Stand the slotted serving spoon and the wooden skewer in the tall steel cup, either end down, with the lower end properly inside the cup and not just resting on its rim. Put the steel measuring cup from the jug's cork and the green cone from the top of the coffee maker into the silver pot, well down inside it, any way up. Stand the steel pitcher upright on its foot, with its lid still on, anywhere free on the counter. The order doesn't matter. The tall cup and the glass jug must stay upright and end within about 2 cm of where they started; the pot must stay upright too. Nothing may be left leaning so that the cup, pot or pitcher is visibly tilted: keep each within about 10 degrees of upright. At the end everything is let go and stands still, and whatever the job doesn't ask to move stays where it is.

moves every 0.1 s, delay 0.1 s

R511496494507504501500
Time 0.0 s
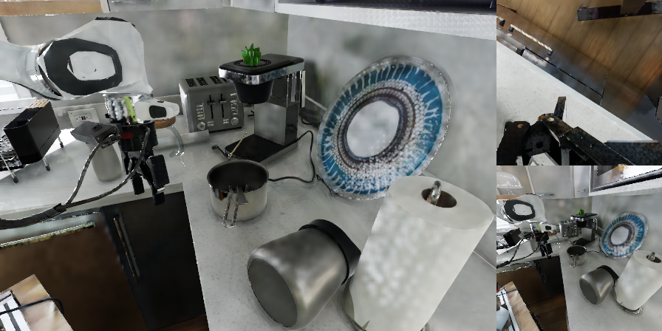C531 R446596370505597476429521567087e359504303

R522492488513508502500
R532488483520511503500
R536485480523512504500
R535483480525512503494
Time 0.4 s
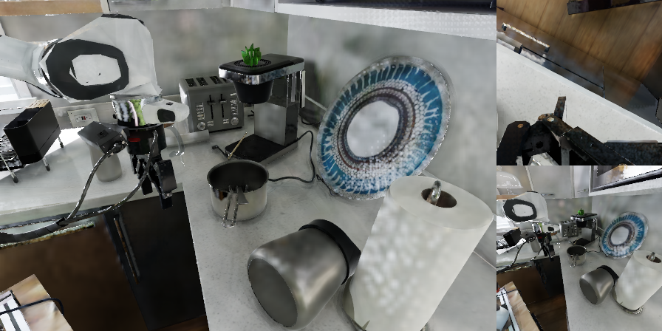C531 R454595366501599489435509576087e360504301

R533483483525512503494
R530484485525512502485
R529484486524512502490
R528485487524512502483
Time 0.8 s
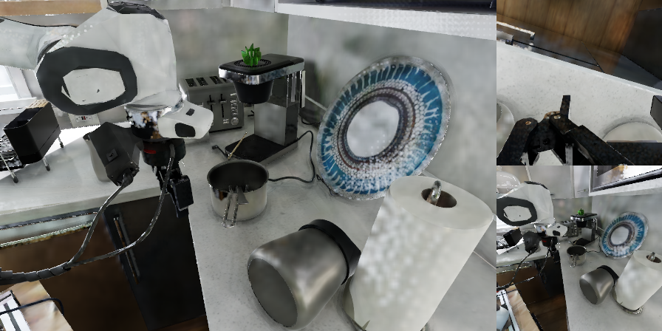C531 R464591360497599512447488584071e360505298

R528485488524512502491
R527486488524512502484
R527486488524512502491
R527488489524513502485
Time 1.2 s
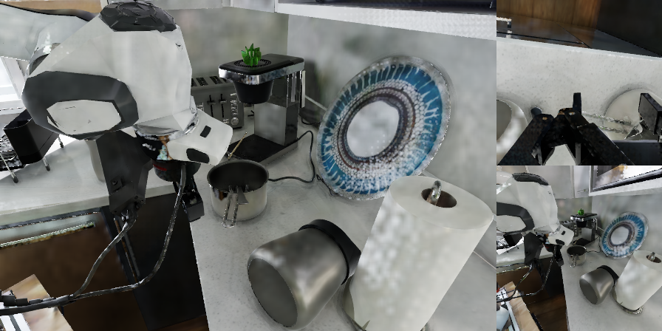C531 R472588355497593536459466585053e361505295

R527489490524513502492
R527491492523513502487
R527493493523513502493
R527495495522513501488
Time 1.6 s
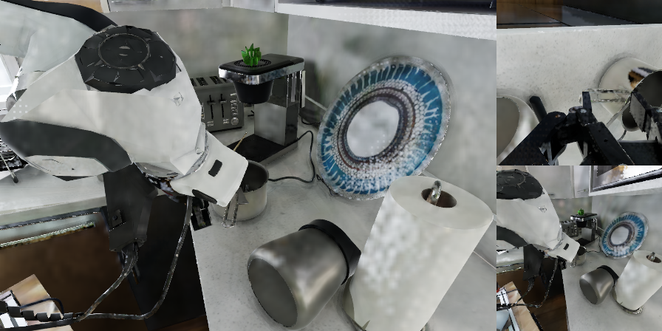C531 R479585351501582557473445579038e363506292

R527496497522513501493
R525497499522513502495
R524499500522513502500
R522501501522514502500
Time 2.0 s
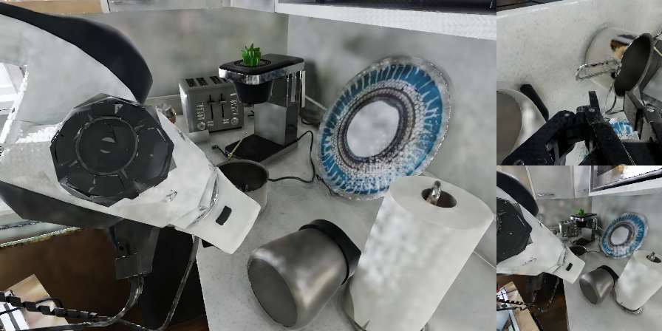C531 R486584350508567574485428568031e366506291

R519502503522514501500
R513503503516510501500
R508504506511507500500
R506504508508505500500
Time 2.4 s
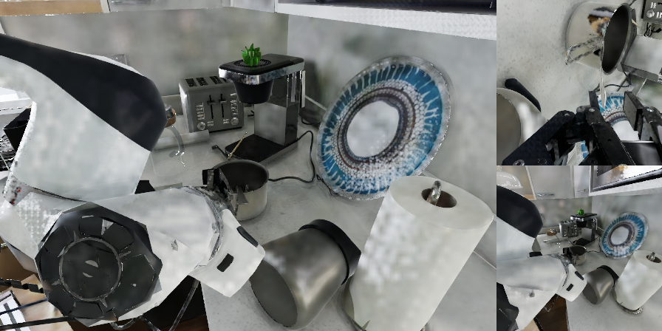C531 R491584350515554583494417555031e368506289

R506504511507504499500
R506505511507504499500
R506506510507504499500
R505506508506504499500
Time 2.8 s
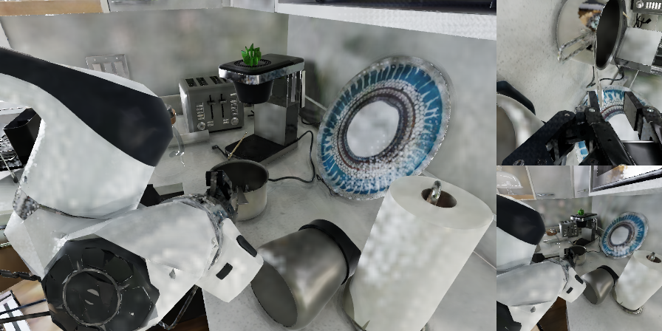C531 R492585353518548586497413549031e370506289

R503505505504503499500
R502503503502502499500
R502501501
R502501501
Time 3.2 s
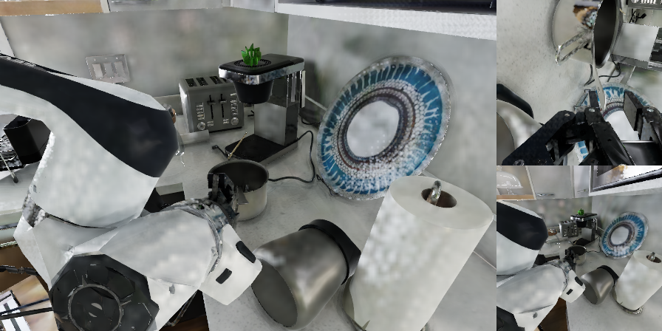C531 R492586354519546586498412548031e371506289

R502501501
hold
hold
hold
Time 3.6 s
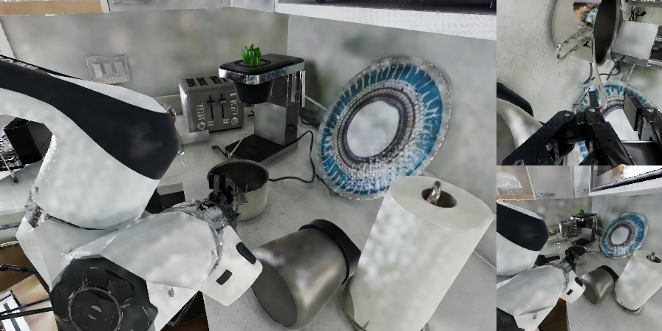C531 R493586354520546587498412547031e371506289

hold
R499498500
R499498500
R499498500
R499498500
R499498500
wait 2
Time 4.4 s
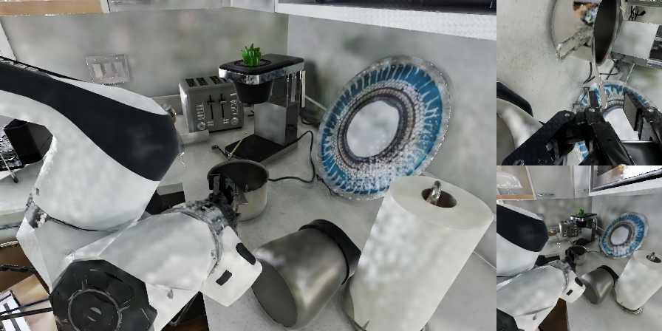C531 R493586354520545587497412547031e371506289

hold
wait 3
R504505508500499500500
R507508515500498500500
R510511519500497500500
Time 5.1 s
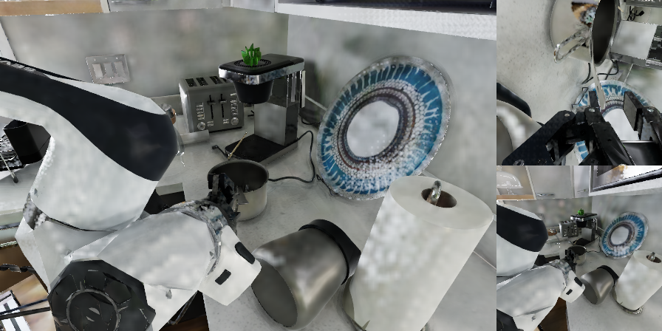C531 R493586355520544588497411546031e372506289

R511513517
R513513514
R513511511
R513509510
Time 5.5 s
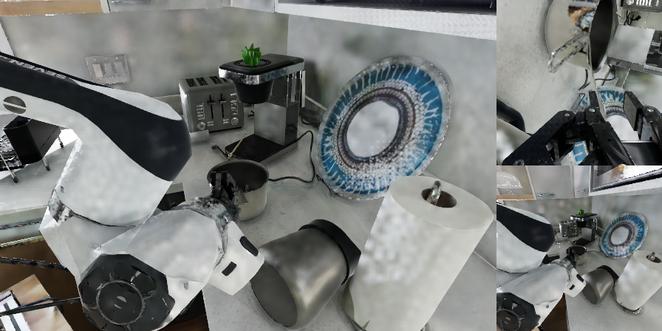C531 R493589361518543588496411545031e375506290

R512508508
R512507508
R512507508
R512507508
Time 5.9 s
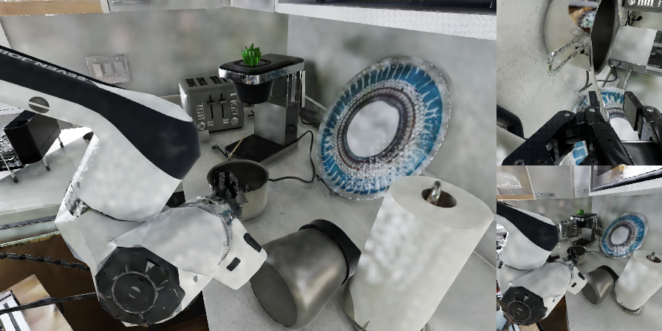C531 R494590363518544588496411545031e377505293

R511506505
R510505503
R510503501
R509502500
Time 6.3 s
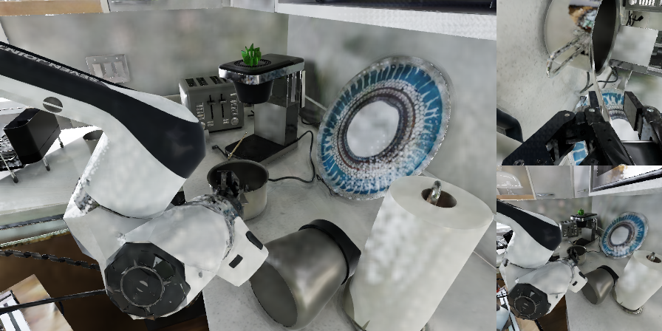C531 R494591365518544588496411545031e378505294

R509502500
R509502500
R508503500498500500470
R505503501499499500470
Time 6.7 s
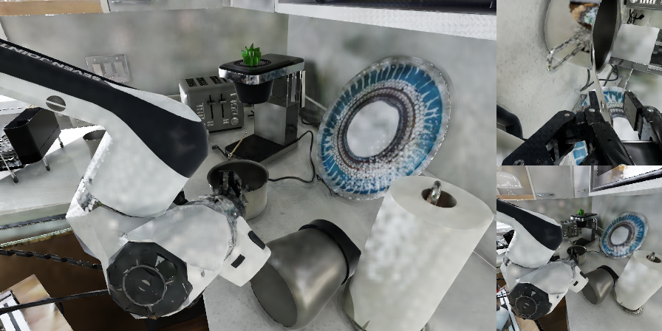C531 R496591364519545588496411546028e379505295

R502502501499499500472
R500500501500499501482
R498499500501499501492
R497497501
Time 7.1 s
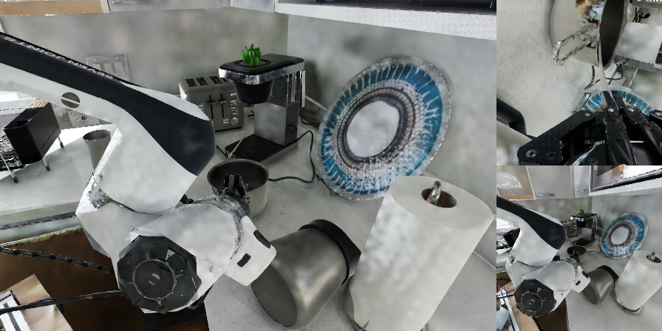C531 R497593365518546587496412548003e381505297

R497496500
R498496500
R498496500
R498496501
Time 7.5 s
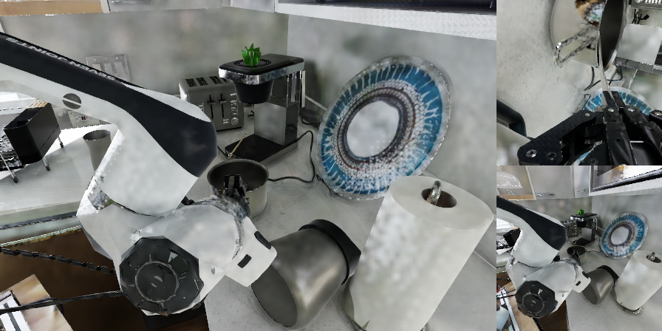C531 R497592365518546587496412547003e381505298

R498496501
R498497501
R498497501
R498497501
R498497501
R498498500
R498498500
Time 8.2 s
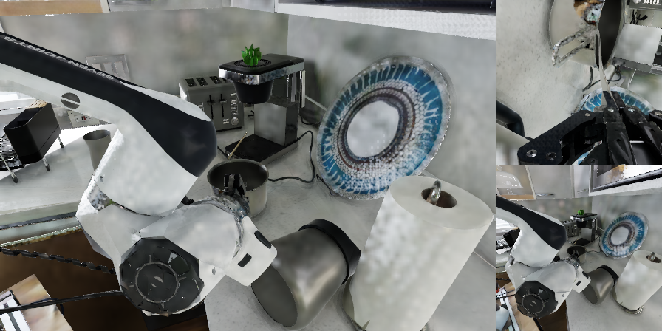C531 R497592365518545587496412547003e381505297

hold
hold
R499502500
R499502500
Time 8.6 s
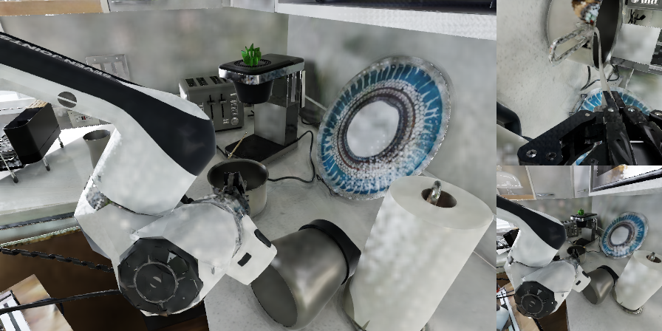C531 R497591365518545588496411546003e380505297

R499502500
R498485507491500500498
R498467514483500499498
R499451522476500497498
R502439526474501495498
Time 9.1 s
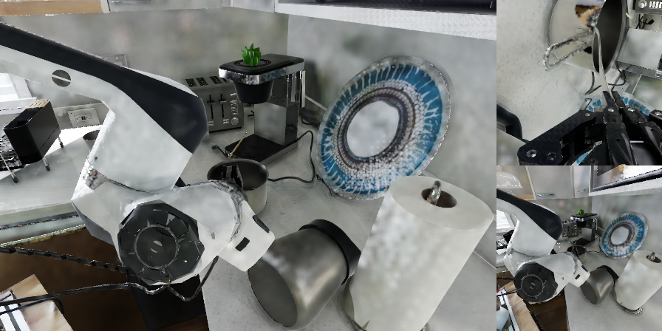C531 R495586368515555582496418557003e376505296

R504439527474502495498
R505444526474503495498
R504451522477499492498
R503455520480493490498
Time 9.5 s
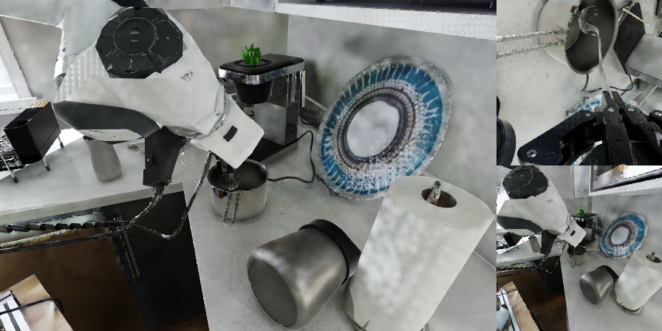C531 R493565378519573566491434575003e368504296

R497453516482489487498
R492448513482488485498
R486440512482488483498
R481435513483489482498
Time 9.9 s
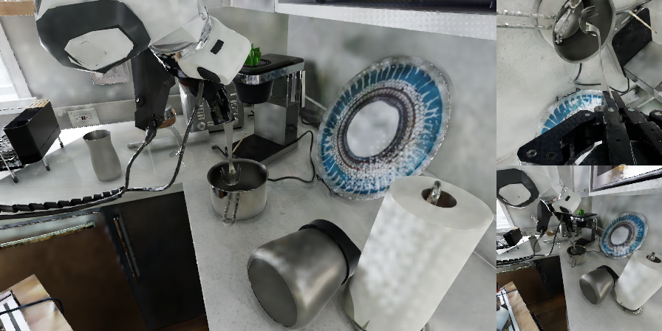C531 R489549383523580556473450583003e364505297

R476434515483489482498
R472437517483489483498
R466445522483488486498
R462451527484488488498
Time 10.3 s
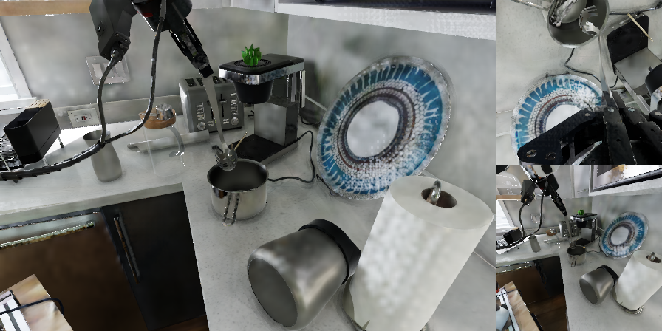C531 R478528388532582547455469584003e359505296

R464464528487490491498
R468475528489491494498
R472483527490492496498
R483490521492494498498
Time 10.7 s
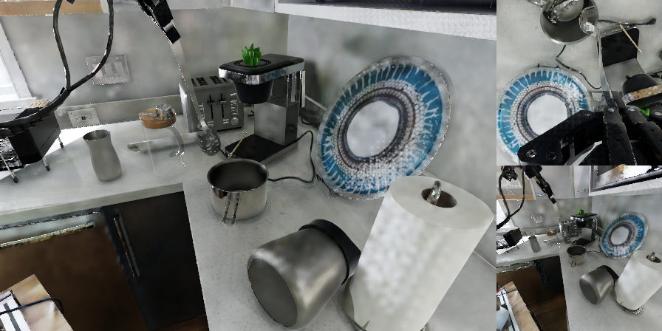C531 R464517396535584541445482582003e355506296

R482492523493494499498
R479493525493494500498
R473493529493493500498
R480495527494495500498
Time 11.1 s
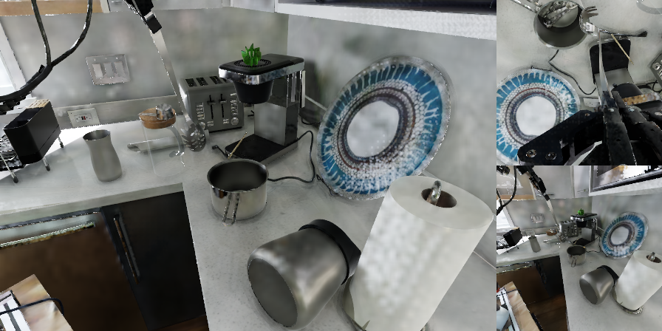C531 R454514400533586539441487579003e355506297

R479496528494495501498
R478497530494494501498
R475497533494493502498
R482498530495494501498
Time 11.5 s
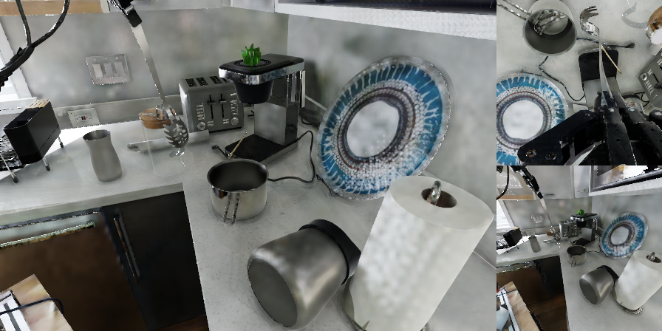C531 R443512406531588537437490577003e354506298

R480498531495494501498
R479498532495494502498
R474498534494493502498
R480498531495494502498
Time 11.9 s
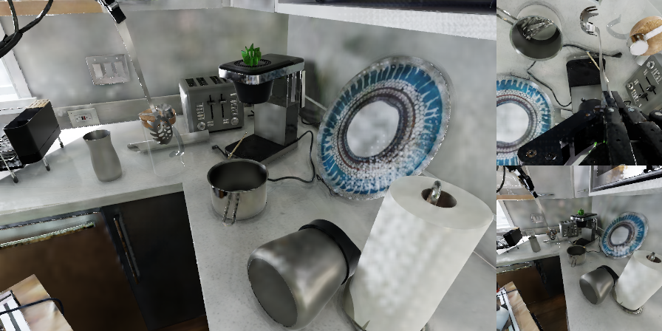C531 R434510412528589535433492574003e355505300

R479498532495494502498
R478498534495494502498
R474497537495493502498
R480498533495494501498
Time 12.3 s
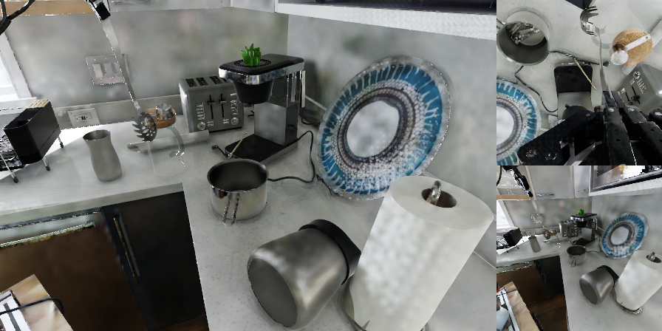C531 R423509419525591533429493570003e357505302

R480498534495494501498
R478498535495493501498
R474497538495492502498
R481498534496493502498
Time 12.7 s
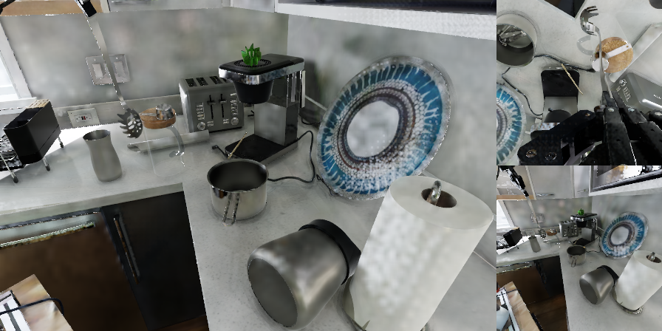C531 R413508425522592532425495566003e359504306

R480498535496493502498
R479498536496493501498
R474498540495492501498
R480499536496493501498
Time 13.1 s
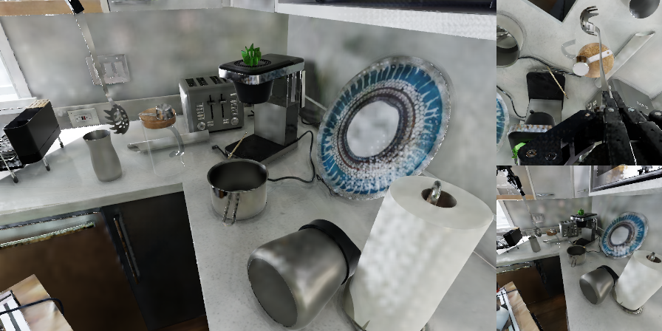C531 R404507432520593530421497561003e362503312

R479499537496493502498
R479499538496493502498
R475498541496492502498
R480499537496493502498
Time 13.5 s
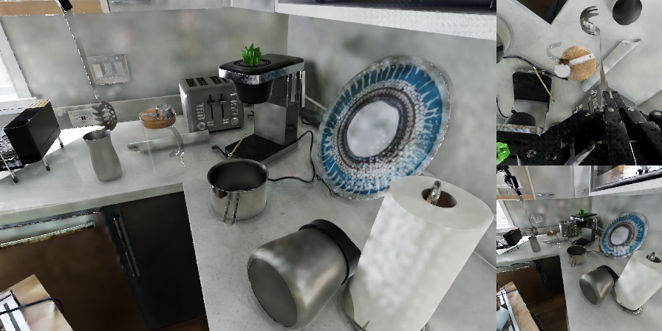C531 R394506438518594529417498556003e365503318

R479501539496492502498
R479502539496491502498
R478502540496491502498
R479503538496492502498
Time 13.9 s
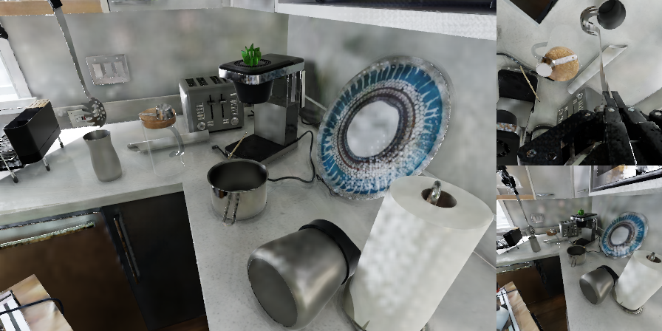C531 R385505445516595527413500550003e368504327

R488503532497494502498
R492508529497495502498
R496511526497495502498
R496513524497495501498
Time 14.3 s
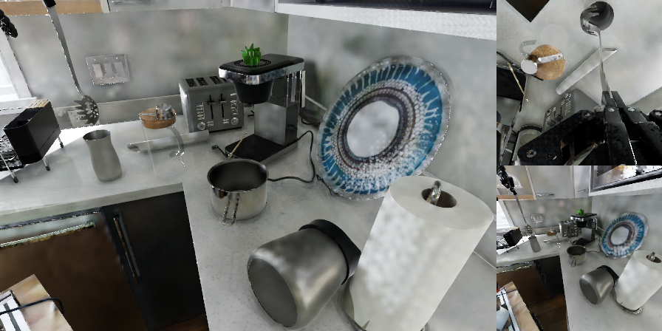C531 R380505450514596526411501546003e371505334

R496513522497495501498
R497513520497495501498
R497513519497495501498
R498513519497495500498
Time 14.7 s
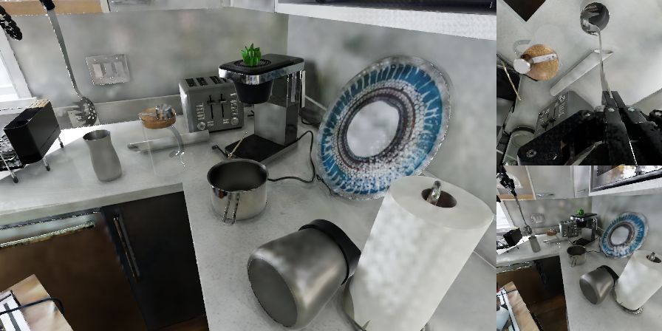C531 R377506452513596524410502543003e372506337

R499513519497495500498
R500512518498496500498
R502511516498496501498
R504510515498497501498
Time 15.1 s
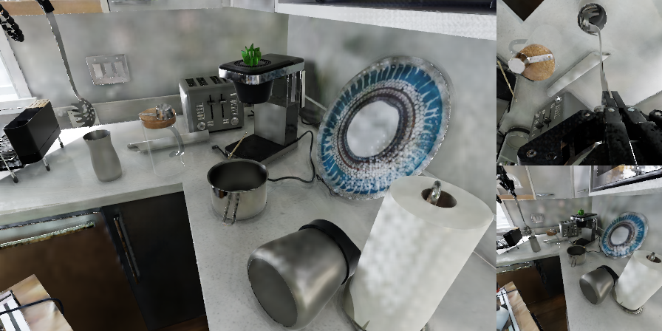C531 R375508454513596524409502541003e372507339

R505509514499497500498
R505508513499497500498
R505508513499497500498
R505508513499497500498
R504508512
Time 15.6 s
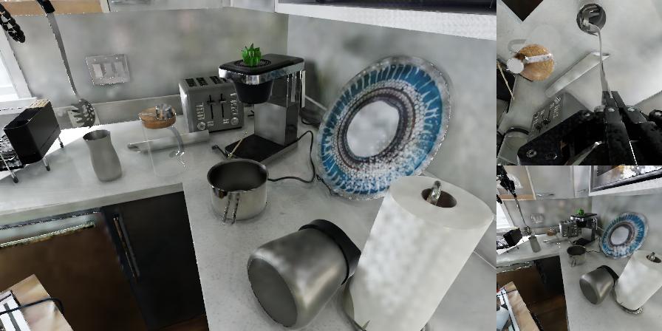C531 R375508455513596523409503540003e373507340

R504506510
R502502506
R501499503
R500497500
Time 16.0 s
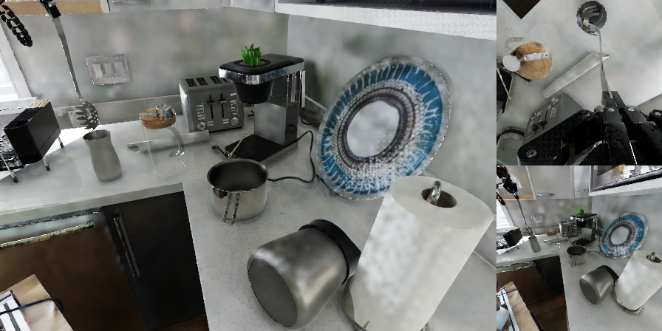C531 R376511458512597522408502538003e373508343

R500497498
R501498498
R502500498
R502501498
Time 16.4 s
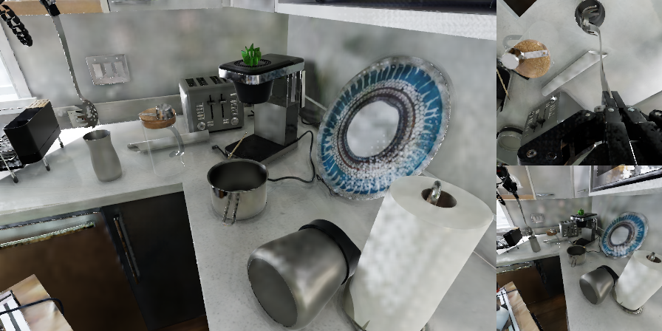C531 R376510458512597523408502538003e373508343

R501501498
R500501498
R500501498
R500501498
R500501498
hold
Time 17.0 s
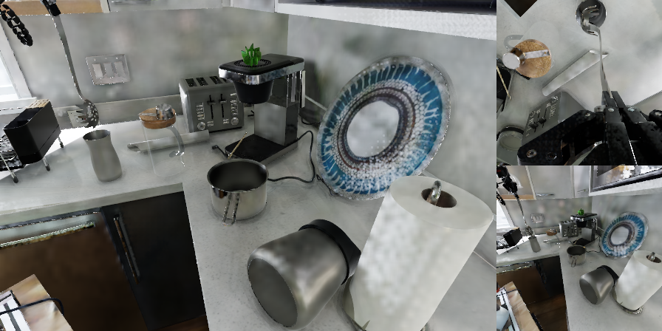C531 R376510457512597523408502538003e373508343

hold
hold
hold
hold
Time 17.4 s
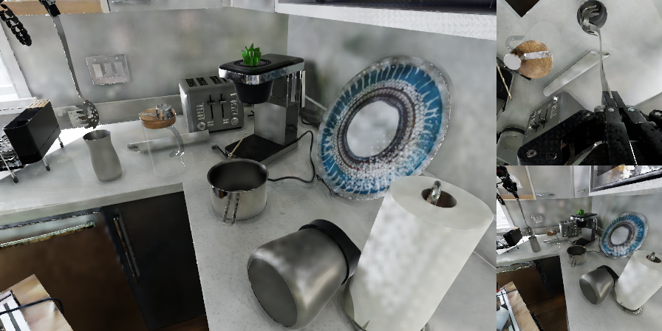C531 R376510457513597523408503539003e373508342

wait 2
R499502502
R498504503500499500498
R498508504
R498511504501499499498
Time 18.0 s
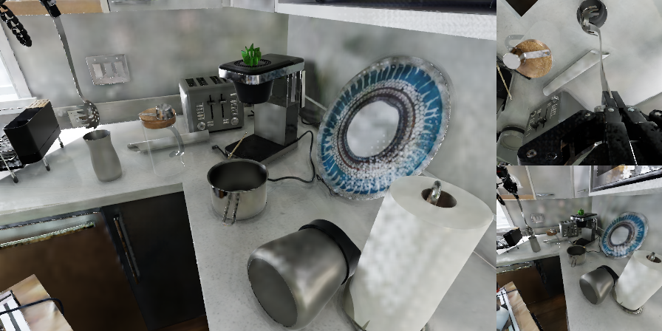C531 R376511458513596523408503538003e373508342

R498518502
R499523499
R500528496
R500529494
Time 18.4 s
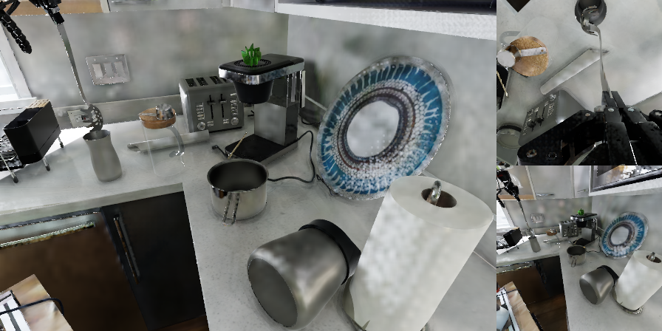C531 R376516460513596524407503537003e372506338

R500530493
R499530493
R498530494
R497529494
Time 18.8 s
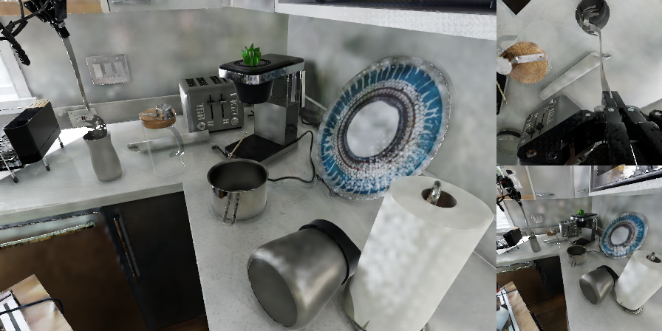C531 R376525460514596524408504538003e370505333

R497529495
R496528495
R496528496
R495528496
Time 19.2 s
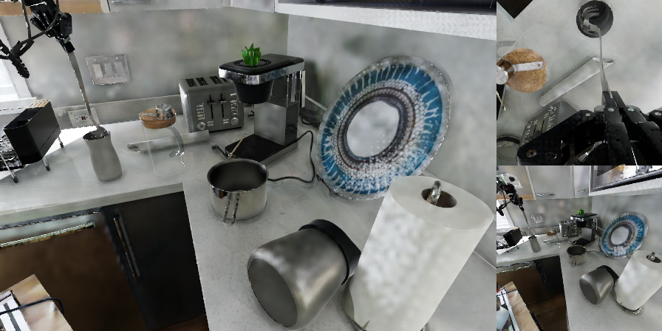C531 R377534459514596523408504538003e369504329

R498528495501499502498
R500528494501499503498
R507526492503499506498
R512523489504499508498
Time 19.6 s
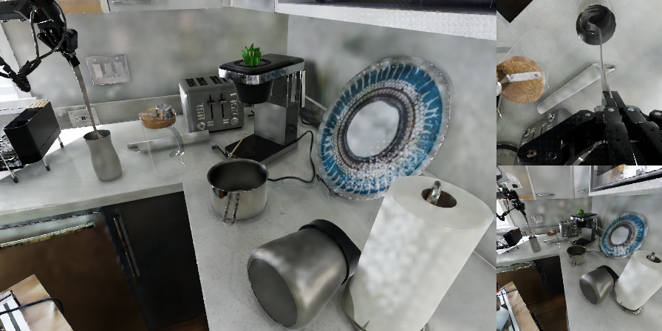C531 R378544459512596524408502538003e367503324

R517519487505499510498
R519515485505499511498
R519512485506499512498
R518511486506499512498
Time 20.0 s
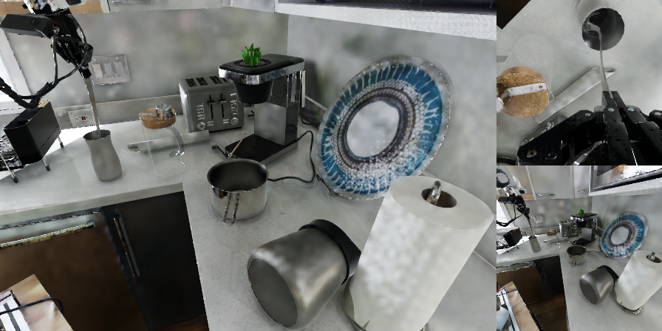C531 R387550455501596528408490539003e366503319

R516510487506498512498
R512508490505498510498
R507506492505498509498
R500503497503498506498
